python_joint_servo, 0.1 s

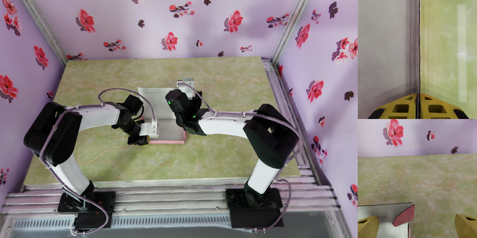R joints 48 96 54 12 48 22, 386 -68 174, 94 -7 -33, -6 -100 3, 71. L joints -29 98 52 -33 23 61, 244 99 21, -4 -41 -91, -100 3 3, 1. Camera -181 -34 848, 54 0 -84, -2 -100 -1
right.servo_j([0.833, 1.677, 0.948, 0.216, 0.846, 0.379])
right.gripper.move(0.071)
left.servo_j([-0.498, 1.719, 0.908, -0.572, 0.395, 1.065])
left.gripper.move(0.001)

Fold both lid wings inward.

right.servo_j([0.830, 1.699, 0.953, 0.246, 0.843, 0.377])
right.gripper.move(0.070)
left.gripper.move(0.000)
